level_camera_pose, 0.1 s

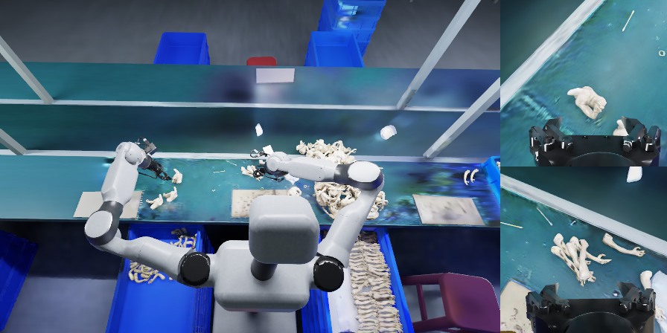R 74 1220 714, -18 91 37, 90 0 44, 88. L -427 1218 704, 26 94 21, 63 0 -78, 88. Camera 1332, 1 85 52, 100 -1 0
R519805428482591537590500544088 L393805426526594521563500422088

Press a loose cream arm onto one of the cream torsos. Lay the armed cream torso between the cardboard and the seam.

R518805429483591537590499544088 L393805426527594521563500422088
